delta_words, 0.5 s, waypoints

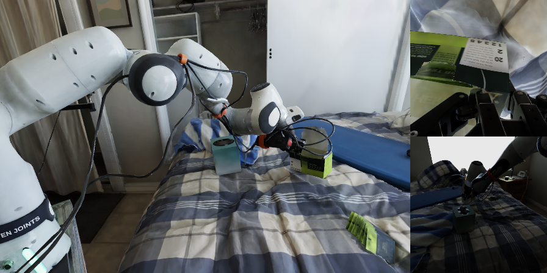R 340 408 800, 47 86 18, -62 18 76, 22. Camera 576, -3 35 94, 100 8 0

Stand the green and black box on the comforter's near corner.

R left 11 up 42 near 12 tipaway 0 open 1
